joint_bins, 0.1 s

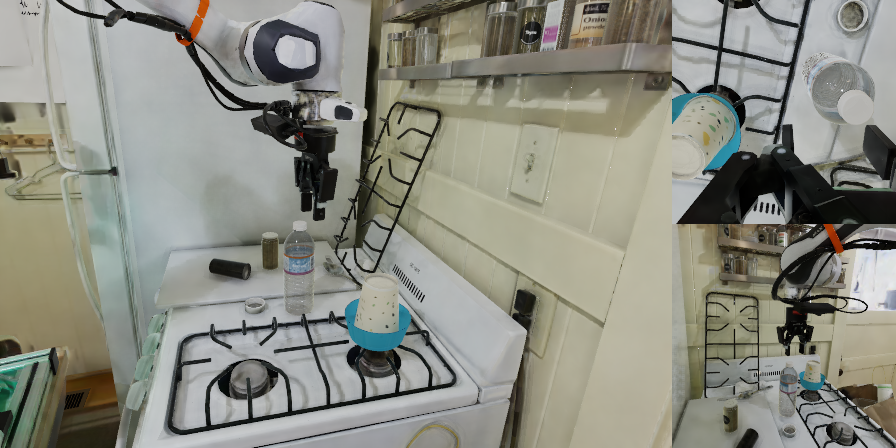R joints 18 5 -6 -113 0 118 9, 560 119 253, -2 -1 -100, -3 100 -1, 55. Camera 286 -534 478, 42 84 -33, 90 -43 4

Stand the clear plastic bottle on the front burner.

128 128 128 128 128 128 129 160
